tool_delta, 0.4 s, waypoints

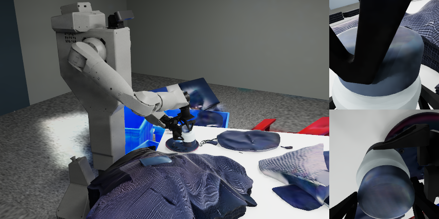R 144 789 1833, 14 98 16, -49 -8 87, 67. L 148 857 1844, 64 14 -75, -76 20 -62, 83. Camera 994, 0 34 94, 100 0 0

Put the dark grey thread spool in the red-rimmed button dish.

R498498491500500498486 L498499500501499500489
